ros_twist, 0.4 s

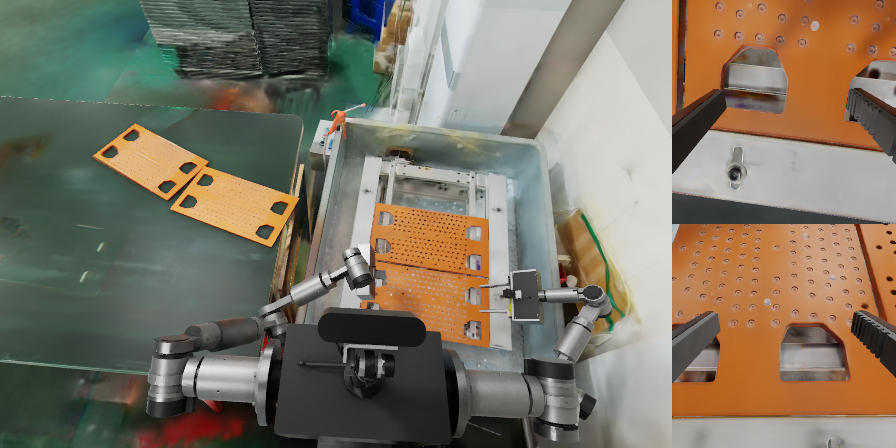R 347 -436 28, 17 72 -67, 99 -12 12, 77. L 388 -71 23, 16 -30 -94, -99 0 -17, 73. Camera -111 50 1177, 53 2 -85, 5 -100 1

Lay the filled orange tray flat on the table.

right_twist: {linear: {x: -0.061, y: 0.001, z: -0.063}, angular: {x: 0.11, y: -0.02, z: 0.03}}
right_gripper: {position: 0.078}
left_twist: {linear: {x: -0.039, y: -0.005, z: -0.055}, angular: {x: 0.10, y: 0.07, z: -0.25}}
left_gripper: {position: 0.077}
